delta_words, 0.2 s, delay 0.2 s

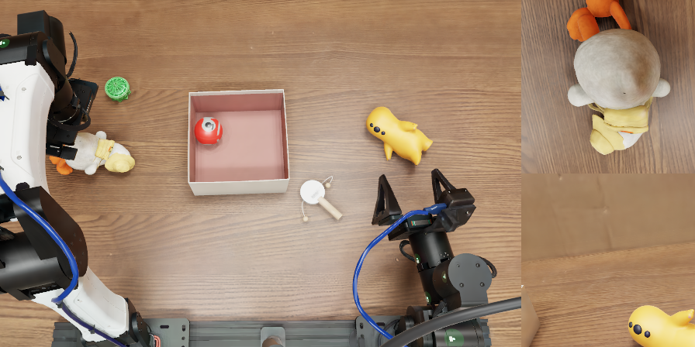R 253 703 219, -17 6 98, 97 18 16, 93. L -322 741 318, -17 99 0, 16 2 99, 92. Camera 895, 1 95 31, 100 -1 0

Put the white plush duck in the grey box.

R tipaway 0 L left 8 down 45 away 7 tipaway 1 ccw 1 open 1
